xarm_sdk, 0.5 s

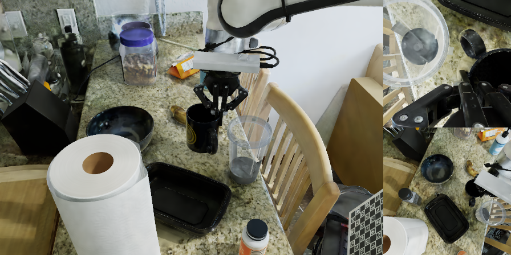R 516 -20 136, -7 25 -96, 96 27 0, 7. Camera 321 582 628, 31 -71 -63, -91 -41 0
arm.set_servo_cartesian([516.5, -20.0, 136.0, 179.9, -15.2, 105.6])
arm.set_gripper_position(64)

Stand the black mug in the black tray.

arm.set_servo_cartesian([524.6, 69.3, 154.2, 179.5, -15.3, 115.1])
arm.set_gripper_position(3)
